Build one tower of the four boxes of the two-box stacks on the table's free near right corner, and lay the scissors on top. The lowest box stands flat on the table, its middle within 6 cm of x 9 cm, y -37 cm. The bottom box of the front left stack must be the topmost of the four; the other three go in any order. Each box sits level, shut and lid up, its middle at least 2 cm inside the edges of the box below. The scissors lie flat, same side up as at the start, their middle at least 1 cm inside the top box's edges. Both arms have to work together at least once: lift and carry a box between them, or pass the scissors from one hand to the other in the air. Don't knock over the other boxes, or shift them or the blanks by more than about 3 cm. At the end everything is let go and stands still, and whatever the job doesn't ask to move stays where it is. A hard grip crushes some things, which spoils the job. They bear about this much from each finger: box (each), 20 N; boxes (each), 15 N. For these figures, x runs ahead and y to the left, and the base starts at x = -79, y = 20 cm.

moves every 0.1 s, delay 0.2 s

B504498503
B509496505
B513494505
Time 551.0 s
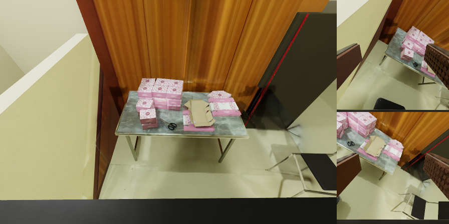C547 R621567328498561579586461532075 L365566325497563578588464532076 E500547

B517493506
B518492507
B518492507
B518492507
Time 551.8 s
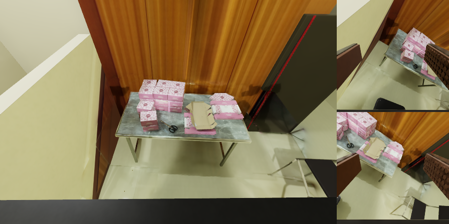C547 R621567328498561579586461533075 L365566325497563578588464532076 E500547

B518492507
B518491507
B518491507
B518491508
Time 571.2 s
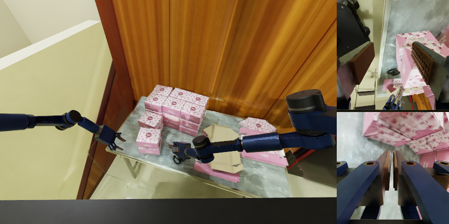C547 R500713368454569556503438578003 L428706365547588508511485598049 E500547

R496508503 L505510508502500499500
R496510503 L506511508502499499500
R496508504502500501500 L506511507501499498500
R498505502 L503507505
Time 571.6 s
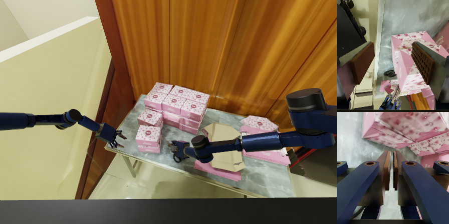C547 R498710369453567558503436577003 L430704369548587510510483598049 E500547

R498506501 L503507505501500499500
R497506503 L505509507
R496508504501500500500 L505511508502500499500
R496508503 L506511508
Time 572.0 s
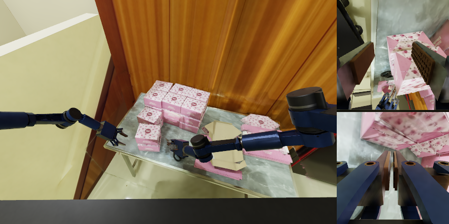C547 R497708370453566559504435576003 L431703371550586512509481598049 E500547

R496506502501500501500 L504510506
R497505503 L504508506501499499500
R498505502 L504508506
R498505502501501500500 L504508506
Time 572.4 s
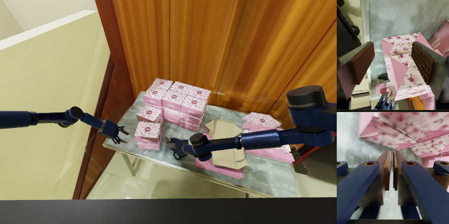C547 R496706371453565560504434575003 L433702374551585514509479597049 E500547

R498504502 L504507505501500499500
R497505501 L503507505
R498504502501500501500 L502506504
R498503501 L502506504501500500500
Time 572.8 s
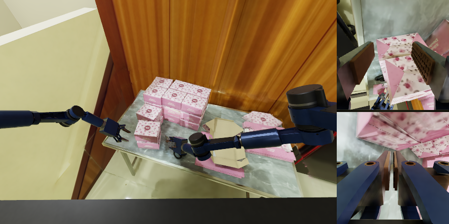C547 R495704372453564561505433574003 L435701377551584515508478597049 E500547

R499503500 L502505503
R499502501 L503504502
R499503501 L502504503500499499500
R499503501 L502504502
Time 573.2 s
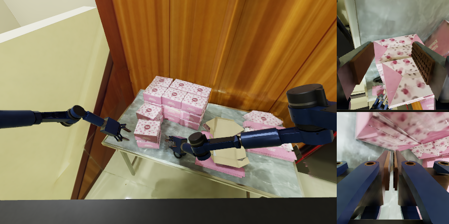C547 R495703372453563561506433574003 L436701378552584516508477597049 E500547

R499502501 L502504502
L501503502
R499502501 L501503501501500500500
R499502501501500500500 L502502502
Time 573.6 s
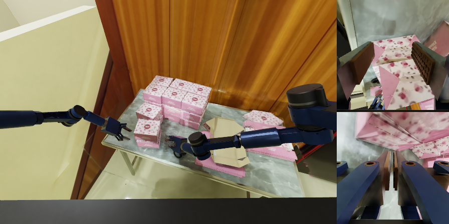C547 R495703373453563561506433574003 L436701379552584516507477597049 E500547

R499502500 L501503502
R499502500 L501502501
R499502501 L501502501
R499502501 L501502501
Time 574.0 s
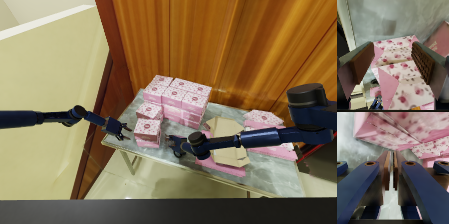C547 R494702373453563562506432573003 L437701380552584517507476597049 E500547

R499502500 L501503502
L501503502501500499500
R499501501 L501502501
R499502501 L501502500
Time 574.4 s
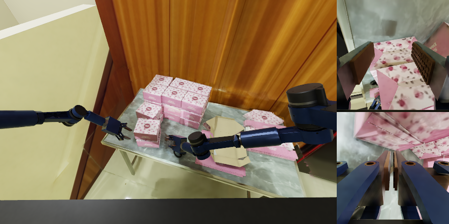C547 R494702373452563562506432573003 L437701381553583517507475597049 E500547

R499502501 L501503502
L501503502
L500502501
hold
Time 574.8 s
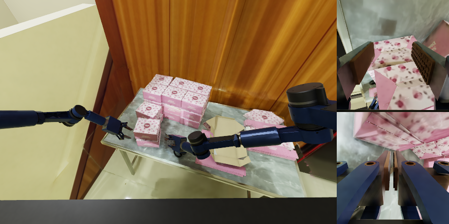C547 R494702373453563562506432573003 L437701381553583518507475597049 E500547

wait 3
R497505504 L502506501
R495509507 L504511502
R494510508 L505513502
R495508507 L505511502
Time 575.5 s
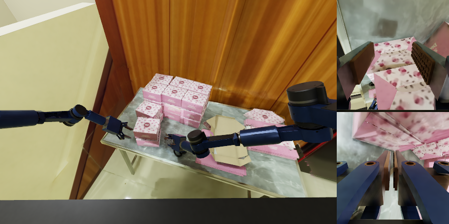C547 R493700375453563562506432573003 L439700381553583517507475597049 E500547

R495508507 L504510502
R495507506 L504508502
R495506505 L504508502
R495506505 L504507502
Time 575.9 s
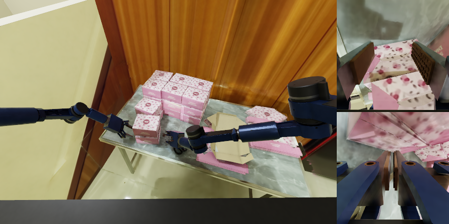C547 R490695377453563562506432573003 L441697382553583517507475597049 E500547

R496506505 L504507501
R497505504 L503507501
R498503503 L502505501
R498503503 L502503501
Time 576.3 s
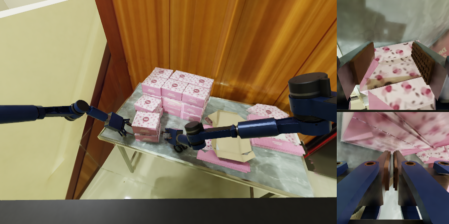C547 R489692379453563562506432573003 L442694383553583517507475597049 E500547

R497503503 L504503501
R496503502 L504504500
R497503502 L503504500
R497503502 L502503501
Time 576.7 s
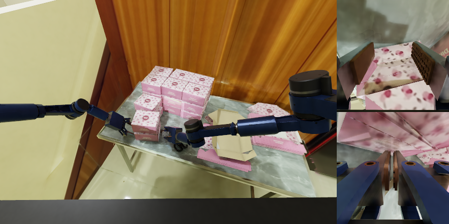C547 R487690380453563562506432573003 L444692383553583517507475597049 E500547

R498502502 L502502501
R498502502 L502503500
R498502501 L502502500
R499502501 L501502500
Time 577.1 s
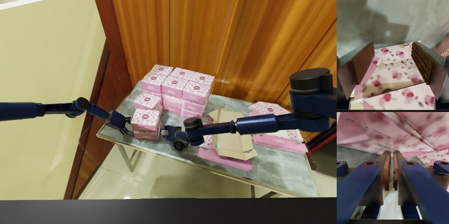C547 R486688381453563562506432573003 L445690383553583517507475597049 E500547

R499500501 L502501500
R498500500 L503500500
R498501500 L502500500
R498500500 L502500500
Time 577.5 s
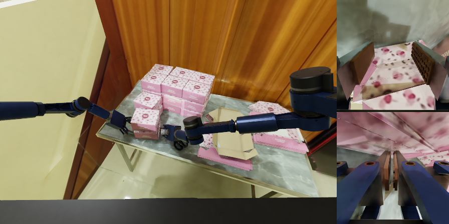C547 R486687381453563562506432573003 L445690383553583517507475597049 E500547

R498500501 L502501500
R498500501 L502500500
R498500500 L502500500
R497500500 L502500500
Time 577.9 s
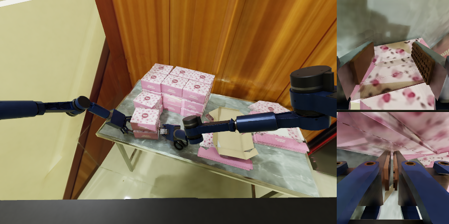C547 R485686382453563562506432573003 L446688383553583517507475597049 E500547

R497500500 L503500500
hold
hold
hold
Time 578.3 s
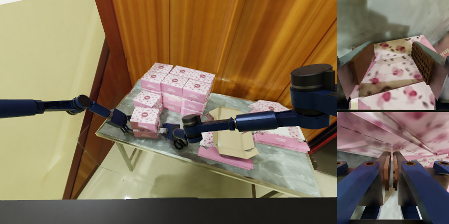C547 R484685382453563562506432573003 L447687383553583518507475597049 E500547

hold
hold
R499501500 L501500500
R498501500 L502500500
R497501501 L502501500
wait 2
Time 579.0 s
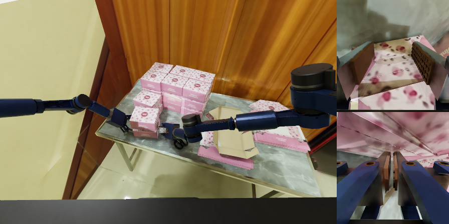C547 R484684382453563562506432573003 L446686384552583518507475597049 E500547

hold
hold
R500492499 L501492499
R499484498 L502484498
R500472499 L501472499
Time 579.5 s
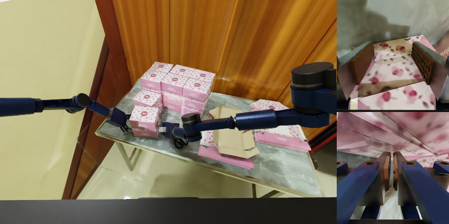C547 R484682382453563562506432573003 L446684383552583518507475597050 E500547

R500464498 L501464499
R500461499 L501461499
R500461499 L500461499
R501461499 L500461500
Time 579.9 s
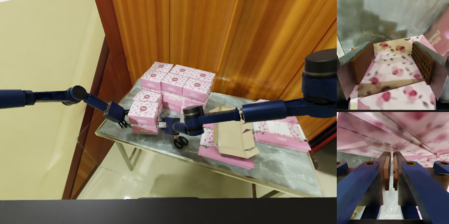C547 R484666381453563562506432573003 L447668382552583518507475597050 E500547

R500461499 L500461500
R497465503501503501500 L497465506500503500500
R494468506501505501500 L495468512500505500500
R492480504501504500500 L496480512501504500500
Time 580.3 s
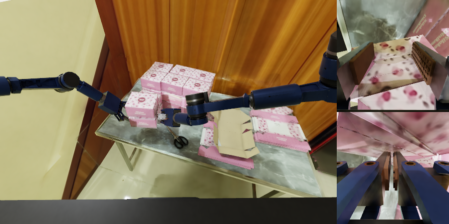C547 R484650381455562564509432573003 L446653384553583516510476597050 E500547

R494491504500503500500 L497491509501503500500
R495496502500502500500 L498495506500502500500
R496496503500502500500 L498496506500502500500
R495497501500502500500 L498497505500502500500
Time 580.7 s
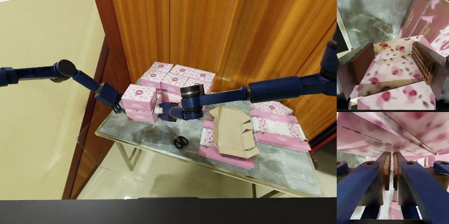C547 R482646383458562566512432572003 L444648388553583514514475596050 E500547

R496497501500502500500 L499497505500502499500
R497498501 L499497504499502499500
R497497501500502500500 L499498503
R497498501 L500498503500501500500
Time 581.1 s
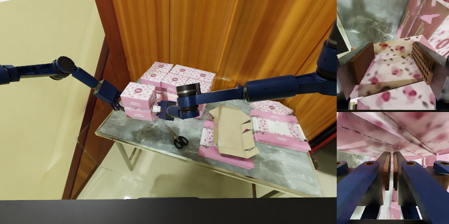C547 R480645384459562567514432572003 L443647390554583512517475595050 E500547

R497499500 L500498502
R499499501500501500500 L500498502500501500500
R498498501 L499499502
R497498500 L499499502500501500500
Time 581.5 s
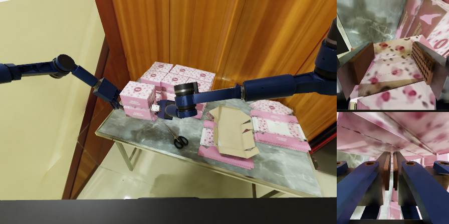C547 R480644385461562568515431571003 L443646391555583511519475595050 E500547

R498499501500501500500 L500498502
R499499501 L500498502
R498499500500501500500 L500499501500501500500
R498499500 L500499501
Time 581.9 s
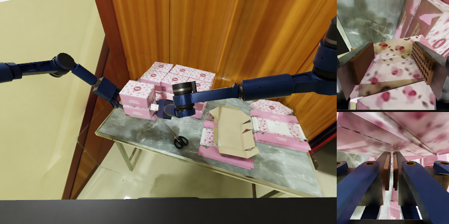C547 R479644385462562569516432571003 L442646392555583511520475595050 E500547

R498499499 L500499502
R499499500500501500500 L500499502500501500500
R499499500 L500499501
R498499500 L500499501
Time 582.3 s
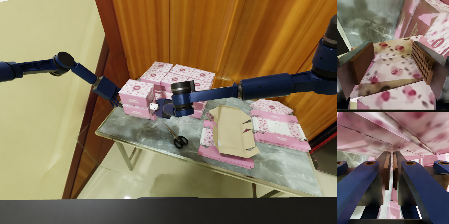C547 R479643385463562569517431571003 L442646393555583510521475594050 E500547

R498499501500501500500 L500499501499501500500
R499499501 L500498502
R499499500 L501499502
R499499500500501500500 L500499501
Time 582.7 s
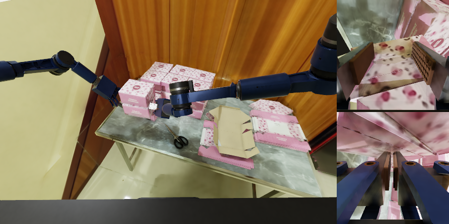C547 R478643386463562569518432571003 L441645393555583509522475594050 E500547

hold
hold
hold
hold
